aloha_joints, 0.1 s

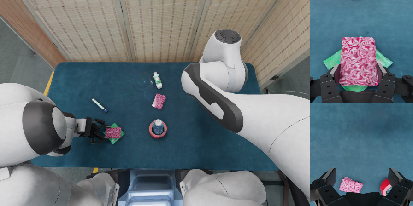R joints 15 -19 -15 -145 -6 126 51, 423 -252 255, 0 1 -100, -100 4 0, 82. L joints -25 17 44 -158 -68 121 126, 282 235 31, -2 -70 -71, -100 1 3, 54. Camera 104 -49 903, 37 0 -93, -4 -100 -2
[-0.441, 0.288, 0.766, -2.759, -1.182, 2.113, 2.206, 0.63, 0.267, -0.337, -0.265, -2.529, -0.100, 2.198, 0.894, 0.97]

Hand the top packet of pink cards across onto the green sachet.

[-0.434, 0.293, 0.754, -2.762, -1.208, 2.116, 2.246, 0.94, 0.265, -0.354, -0.269, -2.549, -0.109, 2.201, 0.870, 0.97]
